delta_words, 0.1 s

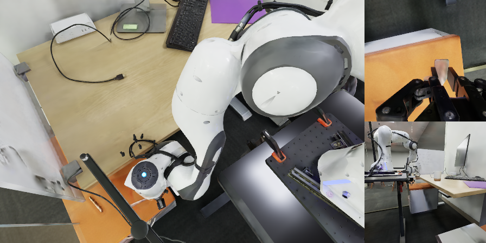R -86 837 99, 1 100 0, 39 0 -92, 22. Camera 676, 1 89 45, 100 -1 0

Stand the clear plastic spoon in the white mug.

R right 23 up 47 away 40 tipaway 5 ccw 5 tipright 3 close 22
